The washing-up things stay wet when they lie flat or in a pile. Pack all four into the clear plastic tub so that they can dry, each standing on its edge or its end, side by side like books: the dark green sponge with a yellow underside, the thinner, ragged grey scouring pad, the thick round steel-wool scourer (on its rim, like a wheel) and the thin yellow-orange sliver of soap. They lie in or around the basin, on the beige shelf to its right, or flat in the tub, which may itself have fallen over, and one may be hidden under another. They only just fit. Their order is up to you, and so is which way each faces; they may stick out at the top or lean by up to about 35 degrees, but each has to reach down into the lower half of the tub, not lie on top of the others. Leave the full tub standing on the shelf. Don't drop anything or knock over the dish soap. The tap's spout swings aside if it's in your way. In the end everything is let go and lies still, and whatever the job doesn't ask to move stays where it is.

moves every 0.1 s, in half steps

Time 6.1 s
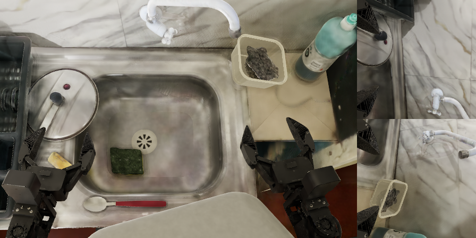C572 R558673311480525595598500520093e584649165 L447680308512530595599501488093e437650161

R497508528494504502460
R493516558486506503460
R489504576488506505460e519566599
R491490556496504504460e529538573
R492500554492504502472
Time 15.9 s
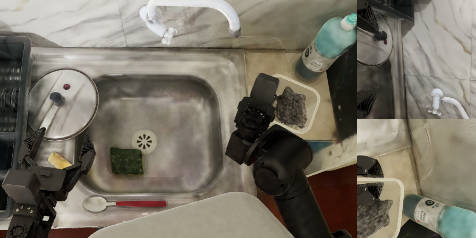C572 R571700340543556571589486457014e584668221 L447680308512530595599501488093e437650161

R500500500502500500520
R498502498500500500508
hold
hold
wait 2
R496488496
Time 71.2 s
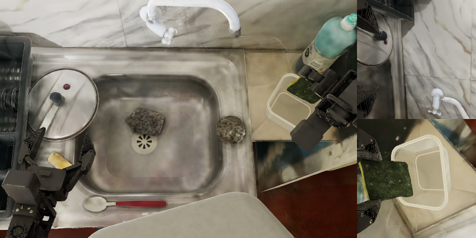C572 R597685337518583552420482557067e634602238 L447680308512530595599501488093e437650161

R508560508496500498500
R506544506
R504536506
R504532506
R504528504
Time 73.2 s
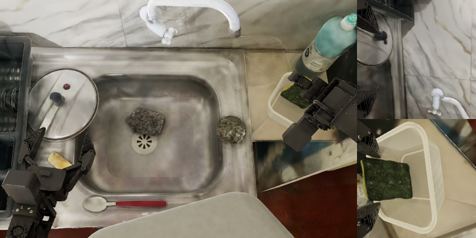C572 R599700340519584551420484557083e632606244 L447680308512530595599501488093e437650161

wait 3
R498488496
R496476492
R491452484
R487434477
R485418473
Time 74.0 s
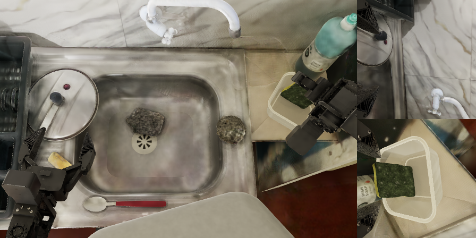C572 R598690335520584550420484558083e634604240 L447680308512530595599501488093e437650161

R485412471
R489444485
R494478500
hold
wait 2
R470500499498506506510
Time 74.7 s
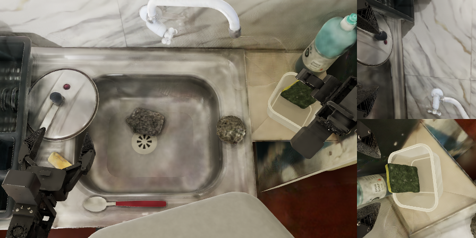C572 R596682332519584550421483559083e635601237 L447680308512530595599501488093e437650161

R440504497493512514510
R420506498491510518508
R424510498491510518500
R426514499491512518500
R426516497491512516500
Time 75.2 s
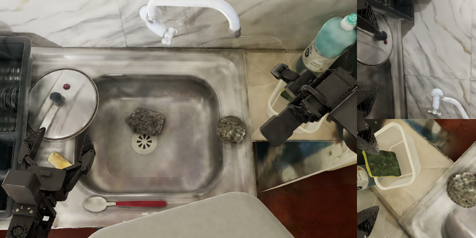C572 R578684332511590541431477569093e631604247 L447680308512530595599501488093e437650161

R426516497493512516500
R424518496491512518500
R424520496491510518500
R428518501493512518500e470536535
R428520499491512518500e468540533
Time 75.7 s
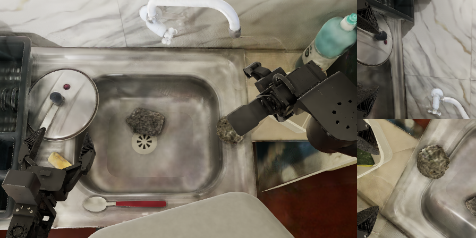C572 R559688331501594534443473578093e623610257 L447680308512530595599501488093e437650161

R426522497491512518500
R426520499491512518500
R426520499491512518500
R428520501491514518500
R430524499491514518500
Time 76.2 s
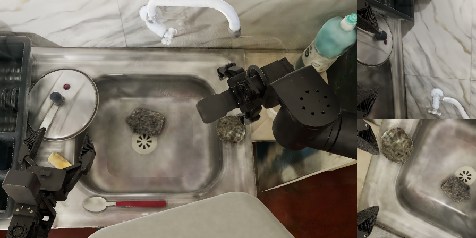C572 R541694330490596527457472586093e614618265 L447680308512530595599501488093e437650161

R430528499491514518500
R434530499491512518500
R438536499491512518500
R442542499491516518500
R444544495491516518500e464554496
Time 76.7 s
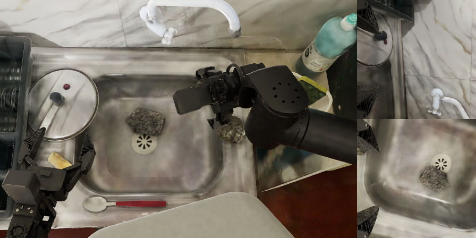C572 R525702330478595521473473592093e605628268 L447680308512530595599501488093e437650161

R446548496489514518500e466554490
R448554496489514520500
R450556496489514520500
R450556496489514518500
R450554498489516518500
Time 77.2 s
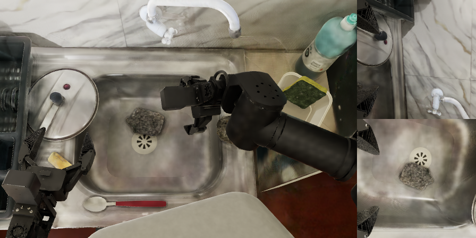C572 R511715329464592517488478597093e596640266 L447680308512530595599501488093e437650161

R448554496491516520500
R450556496491514520500
R450558494489514518500
R456552496489514516500
R472532495493510512500
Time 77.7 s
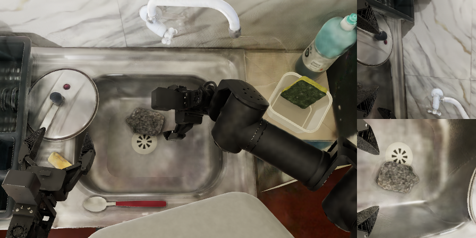C572 R499727328452587515503485599093e588649262 L447680308512530595599501488093e437650161

R480526497494508508500
R476526501494508510500
R474526499496506510500
R484524499496506506500
R486518499496506504500
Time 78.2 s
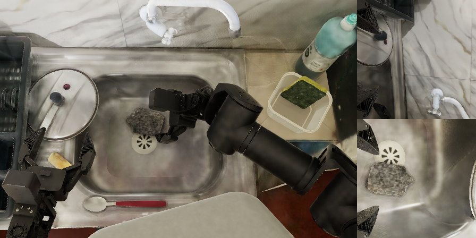C572 R494733328447584514509489599093e583653260 L447680308512530595599501488093e437650161

R486514499498504504500
R488512499498504504500
R490512500498504504500
R490512500498504504500
R490512500498504504500
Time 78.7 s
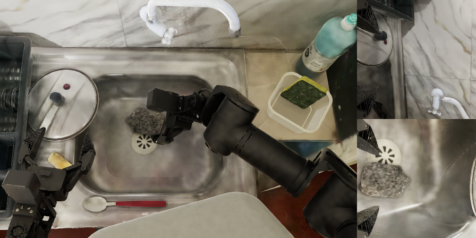C572 R491736328445582514512491599093e581654259 L447680308512530595599501488093e437650161

R494508500
hold
hold
hold
R498506500
R498512502
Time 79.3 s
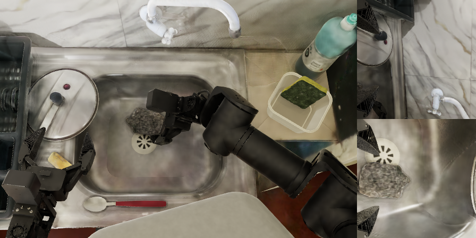C572 R490737328444582514513492599093e580655259 L447680308512530595599501488093e437650161

R498516502
R498516502
R498516500
R498516500
R498518500
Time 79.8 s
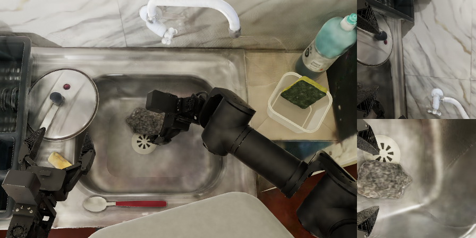C572 R490740329444582514513492599093e578655259 L447680308512530595599501488093e437650161

R498518500
R498518500500502500500
R498518500
R498516498
R498516502
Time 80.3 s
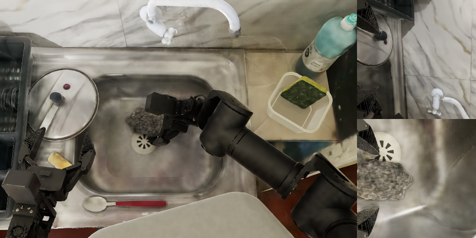C572 R489744329444581515514492599093e575656259 L447680308512530595599501488093e437650161

R498516502
R498516500
R500508500
Re506494506
Re506494506
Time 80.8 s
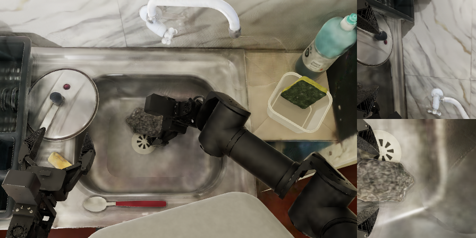C572 R489746329444581515515492599093e574656259 L447680308512530595599501488093e437650161

hold
hold
hold
hold
R500502500502500500460
R500500500502500500460
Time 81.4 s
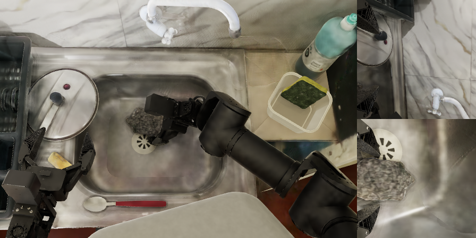C572 R489746329444581516514491599080e574655260 L447680308512530595599501488093e437650161

R500500498500500500460
R500502498500500500460
R502502500500500500460
R502502500500500500460
hold
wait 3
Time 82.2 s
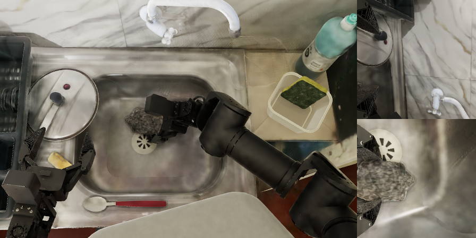C572 R489746329444581516514491599073e575655260 L447680308512530595599501488093e437650161

R512468499500496494504
R524434499500492490500
R532414507507486486500
R540416510509480480500
R556422507509476474500
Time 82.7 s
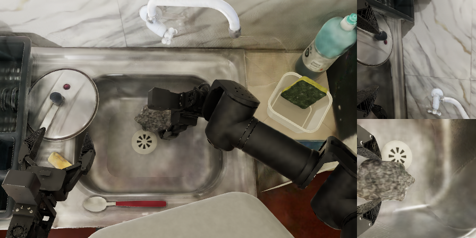C572 R499732328455589511502488599073e584648264 L447680308512530595599501488093e437650161

R566422509511474474500
R576420509511474472500
R580418510509474470500
R578414510511474472500
R580414510511474472500
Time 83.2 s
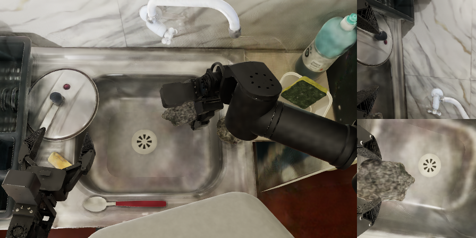C572 R517715329474596510478484596073e596634270 L447680308512530595599501488093e437650161

R584416508509474470500
R580414510509474472500
R582416508511474472500
R582416508511474470500
R582416506509474470500
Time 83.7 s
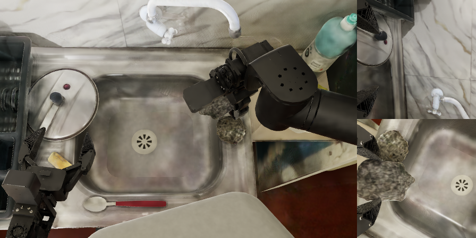C572 R541693330500599514450488586073e608616272 L447680308512530595599501488093e437650161

R582416508509474472500e541448484
R580424508509476472500e539454480
R576434505509476472500
R572448505509474472500
R570462503509476472500
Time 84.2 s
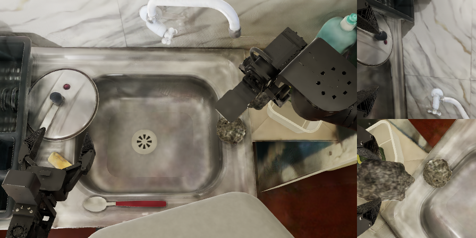C572 R562678331521595524430497572073e617605266 L447680308512530595599501488093e437650161

R540480502507486482500
R538490500505484482500
R552492498507478476500
R564494499507476472500
R562494499507474472500e521478475
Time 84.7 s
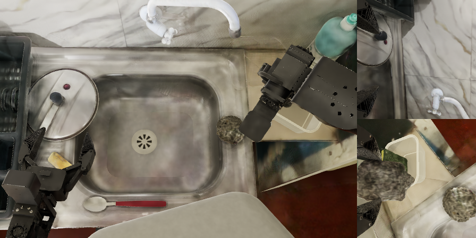C572 R574676331533588533420508559073e622602262 L447680308512530595599501488093e437650161

R558494499507478474500e521478475
R548494498507482478500
R536496500505484482500
R518498499502490490500
R514496501502492492500
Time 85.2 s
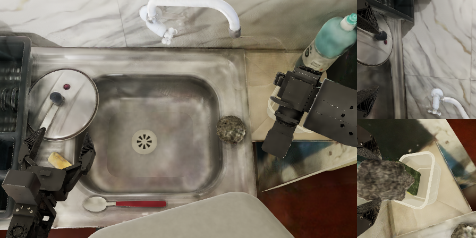C572 R586675331543579543414521547073e626599256 L447680308512530595599501488093e437650161

R514496501502492492500
R516496501502492492500
R512496501502492492500
R512496501502494494500
R512498501502494494500
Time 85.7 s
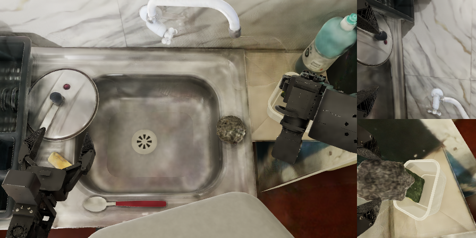C572 R590675331546576547413526542073e627599254 L447680308512530595599501488093e437650161

R512496501504494494500
R508498500502494496500
R502498500e500490500
R498496502e498490504
R496496502
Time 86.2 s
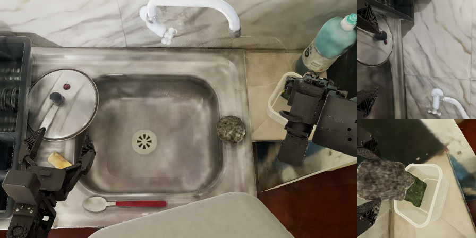C572 R593675331547574549413528540073e628598253 L447680308512530595599501488093e437650161

R494496502
R494496502
R496498502
hold
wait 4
R504528506
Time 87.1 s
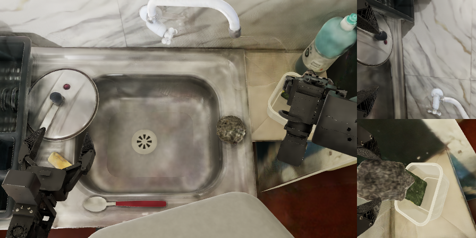C572 R592675332546574550413527540073e628598253 L447680308512530595599501488093e437650161

R507558514
R510548506
R510544506498498498500
R507548514
R512548507
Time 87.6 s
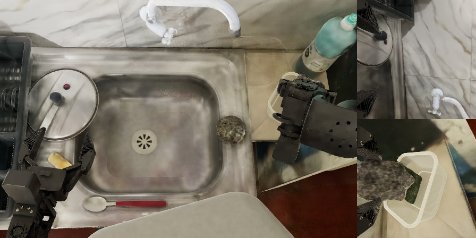C572 R593687335545574550412527539073e626601256 L447680308512530595599501488093e437650161

R510540504
R508534506
R508530504
R508524504
R506520504
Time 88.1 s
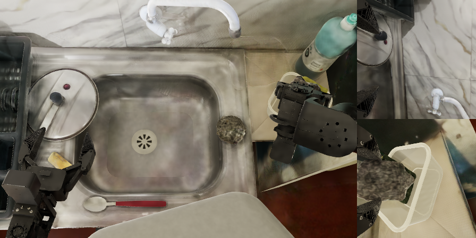C572 R594693337545574550412528539073e624603258 L447680308512530595599501488093e437650161

R506518502
R506516502
R506516504
R506516504
R506512502
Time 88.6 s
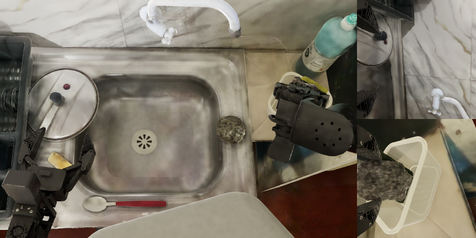C572 R594697338545574550412528539073e623605259 L447680308512530595599501488093e437650161

R506506498
R504502498
R504502498
R504502498
R504502498
R504502498
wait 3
R500500500500498500514
R500500500500498500513
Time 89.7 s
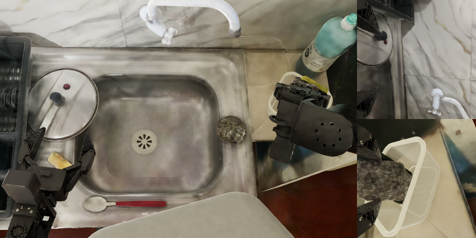C572 R595697338545574550412528539077e623605259 L447680308512530595599501488093e437650161

R500500500500500500510
hold
hold
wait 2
R494488496
R490478492
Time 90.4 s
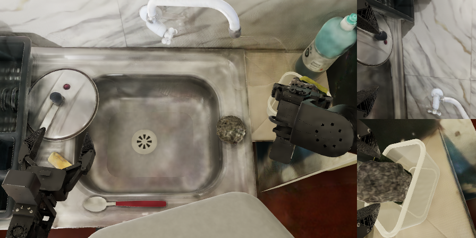C572 R595696337546574550412528539085e624604259 L447680308512530595599501488093e437650161

R481458483
R475442475
R467428470
R467422468
R479452483
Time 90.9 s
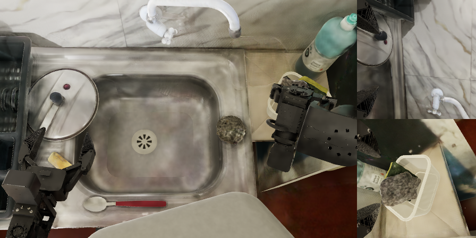C572 R588682330546574550412528539085e626601256 L447680308512530595599501488093e437650161

R492482498
hold
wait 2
R483484481498498490508
R464470462497496482508
R446466457497492480507
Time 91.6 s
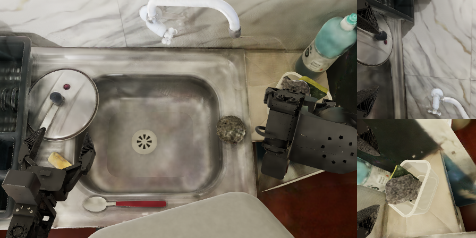C572 R584676325551570550415536537091e623599260 L447680308512530595599501488093e437650161

R465480472499496488500
R463476472495496488500
R456462460489498483500e427400573
R451458472484500489500
R474456491482502493500
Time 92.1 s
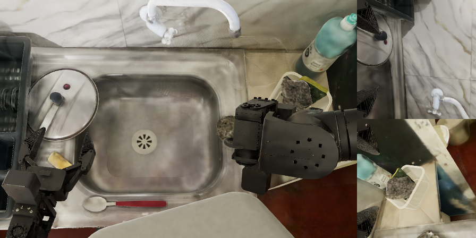C572 R574669316558570542419549532093e611586272 L447680308512530595599501488093e437650161

R482468503476508507500
R483472515473512517500e484440497
R489472524475516519500e482438497
R495468526475516515500
R493474522473516517500
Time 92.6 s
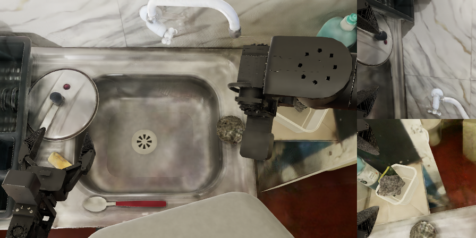C572 R571664317551585515416546528093e607576272 L447680308512530595599501488093e437650161

R489476524473516519500
R489478522471514519500e469472513
R489480520471516519500e461474516
R495478522473516517500
R495486518471516517500
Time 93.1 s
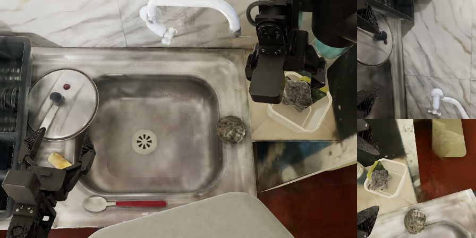C572 R567658320536592484412539526093e601574276 L447680308512530595599501488093e437650161

R485510511473516521500
R478528505477518523500e467520524
R476550495479516523500e475522521
R482562493485514519500
R486558489487512515500
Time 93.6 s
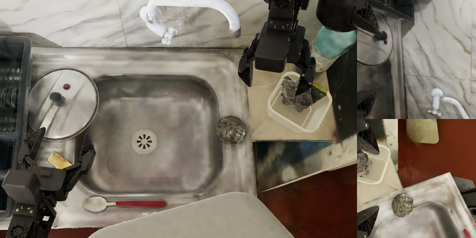C572 R561667320514592464409526532093e596581281 L447680308512530595599501488093e437650161

R483558485489512516500
R477564487491512518500
R475570483489512520500
R484546489493508514500
R484546489493508514500
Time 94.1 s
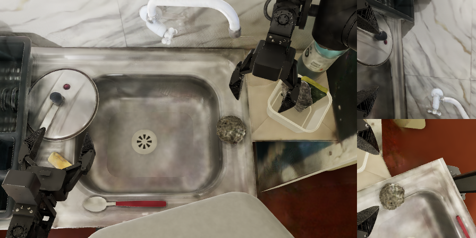C572 R556681317497590457409515538093e596592282 L447680308512530595599501488093e437650161

R476556489493510518500e492542506
R479568483491512518500e490552506
R489548487494508510500
R490540492494506510500
R484536493493506512500
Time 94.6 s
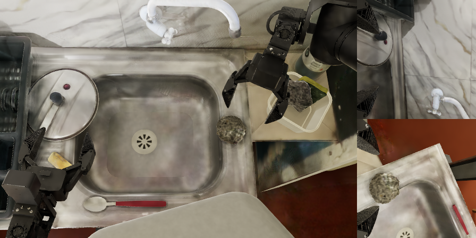C572 R552692314483587453410506543093e595600283 L447680308512530595599501488093e437650161

R486538491494506510500
R488530493496506508500
R490522496498504506500
R494518498498504504500
R492516498498502504500
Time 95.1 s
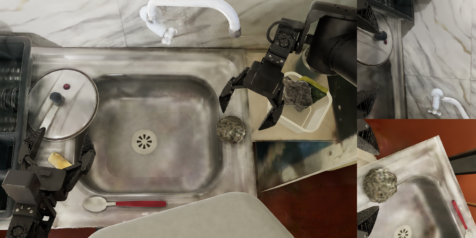C572 R549699312475583450412502547093e593608283 L447680308512530595599501488093e437650161

R492516498498502504500
R492516498498502504500
R494514498498504504500
R496510498
R498504500
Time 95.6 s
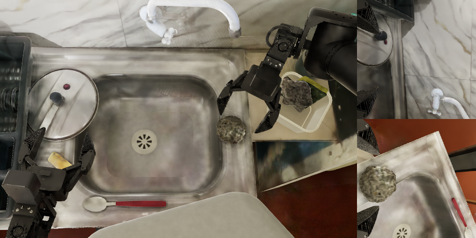C572 R548702312472582450413501549093e592612282 L447680308512530595599501488093e437650161

hold
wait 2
R498506500
R498512500
R498516500
R498516500
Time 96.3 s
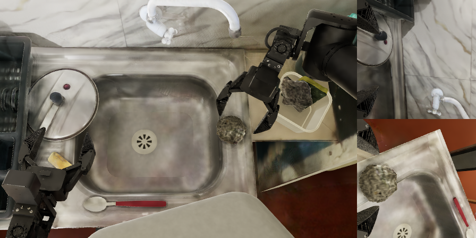C572 R547704312472582450413500549093e591614282 L447680308512530595599501488093e437650161

R496516500
R496516500
R496516500
R498516500
R498516500
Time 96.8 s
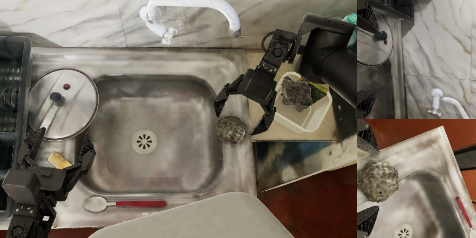C572 R547708312472582450413500549093e588617283 L447680308512530595599501488093e437650161

R498516500
R498516498
R498516498
R498514500
R498508500
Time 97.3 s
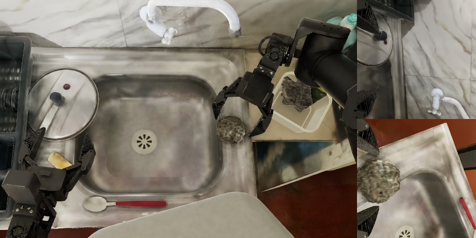C572 R546711312472582450413500549093e585620282 L447680308512530595599501488093e437650161

hold
hold
hold
R500500500502500502460
R500500500502500502460
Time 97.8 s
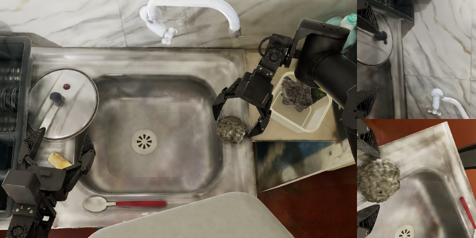C572 R546711312472582450413499549080e585620282 L447680308512530595599501488093e437650161

R502500500500500500460
R498502500500500500460e494506500
R498504498500500500460
R502504496500500500460
R502504498500502500460
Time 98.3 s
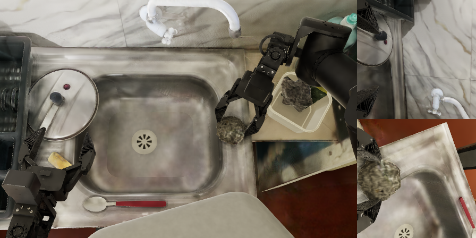C572 R546710312471582450413499549067e586620282 L447680308512530595599501488093e437650161

R502504498
R504504498
R504502498
R504502498
R504502498e494506500
R504502498e494506500
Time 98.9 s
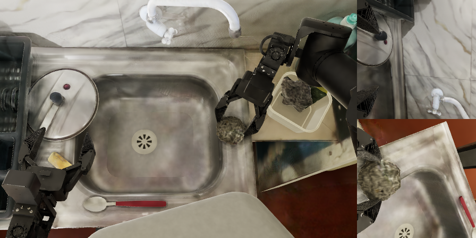C572 R546710312471582451413498549067e587618282 L447680308512530595599501488093e437650161

R504502498e494506500
R504502498e494506500
R512462509502498492504
R519424517507496486500
R518398535517494485500
R518402537521494483500
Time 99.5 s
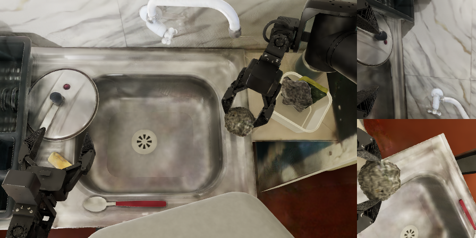C572 R550697316481588456412505548067e594604283 L447680308512530595599501488093e437650161

R522406541523494479500
R524412543525492475500
R524412545527492473500e521428485
R524412543527492475500e519438483
R518414543527492479500
